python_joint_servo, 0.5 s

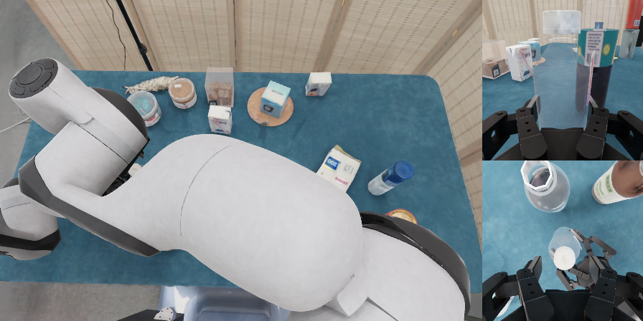R joints 21 33 35 -92 -21 118 129, 441 265 212, 0 -1 -100, -93 37 0, 59. L joints 23 33 10 -135 -81 95 124, 443 271 77, 39 -89 -22, -92 -40 0, 55. Camera 235 -28 840, 36 5 -93, 10 -99 -1
right.servo_j([0.372, 0.569, 0.609, -1.611, -0.364, 2.057, 2.245])
right.gripper.move(0.059)
left.servo_j([0.404, 0.580, 0.182, -2.358, -1.413, 1.658, 2.161])
left.gripper.move(0.055)

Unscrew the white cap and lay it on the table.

right.servo_j([0.372, 0.579, 0.608, -1.593, -0.365, 2.058, 2.241])
right.gripper.move(0.060)
left.servo_j([0.386, 0.560, 0.192, -2.372, -1.401, 1.701, 2.151])
left.gripper.move(0.015)
